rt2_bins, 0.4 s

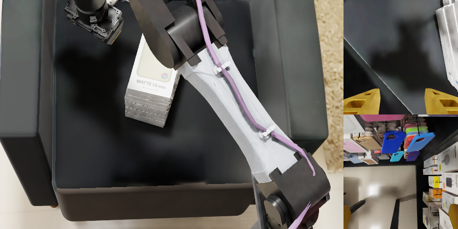R 274 -254 617, 47 0 -88, -1 -100 -1, 93. L -269 651 158, 8 13 -99, 79 -62 -2, 39. Camera -271 14 1236, 11 38 -92, 99 -9 8

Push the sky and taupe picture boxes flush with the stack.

0 128 128 128 128 128 128 0 133 130 88 137 109 162 148
